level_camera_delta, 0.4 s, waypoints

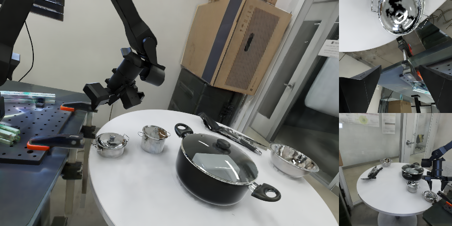R -154 245 554, -42 89 20, -40 1 -91, 68. Camera 391, 10 36 93, 96 -27 0

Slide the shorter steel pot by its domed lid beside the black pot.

R499557500499500501499
